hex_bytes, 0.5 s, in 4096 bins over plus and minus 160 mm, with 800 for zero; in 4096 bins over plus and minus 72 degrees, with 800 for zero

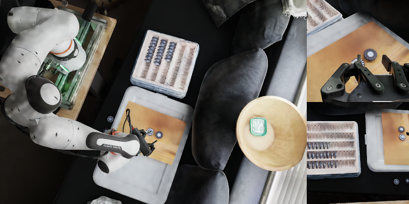R -7 1318 104, 60 68 41, 52 6 -85, 53. Camera 1200, 0 98 22, 100 0 0

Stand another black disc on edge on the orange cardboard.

8107DC81C8007FB7F0654
